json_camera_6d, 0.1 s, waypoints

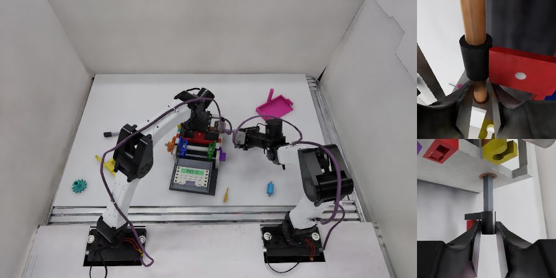R 124 -27 1031, -77 -23 59, 11 -97 -24, 18. L -70 -53 1045, 9 26 96, -14 96 -25, 24. Camera 946, 0 -53 -85
{"right": {"position": [0.124, -0.027, 1.031], "rotation": [-0.625, 0.120, -0.771, 0.105, -0.966, -0.236], "gripper": 0.018}, "left": {"position": [-0.070, -0.053, 1.045], "rotation": [0.987, 0.110, -0.119, -0.137, 0.960, -0.246], "gripper": 0.024}}

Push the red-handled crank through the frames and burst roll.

{"right": {"position": [0.116, -0.029, 1.031], "rotation": [-0.627, 0.118, -0.770, 0.100, -0.968, -0.230], "gripper": 0.000}, "left": {"position": [-0.070, -0.053, 1.045], "rotation": [0.987, 0.105, -0.120, -0.133, 0.960, -0.247], "gripper": 0.023}}
